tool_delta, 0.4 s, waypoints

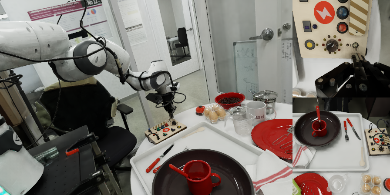R 15 504 920, 0 100 0, -46 0 89, 1. Camera 551, -10 35 93, 96 27 0

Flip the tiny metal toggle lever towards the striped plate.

R511500499500500499501
